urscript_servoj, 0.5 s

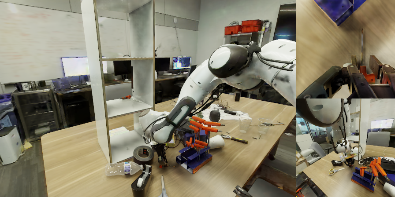R joints -26 61 28 -95 -57 126 -10, 586 -54 21, -18 -30 -94, -73 68 -8, 23. Camera 75 429 627, 78 -55 -29, -58 -81 -1
servoj([-0.4459, 1.0602, 0.4956, -1.6557, -0.9990, 2.2051, -0.1700])
rq_move(182)

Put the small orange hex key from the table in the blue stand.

servoj([-0.4413, 1.0896, 0.4928, -1.6241, -0.9942, 2.2191, -0.1758])
rq_move(183)
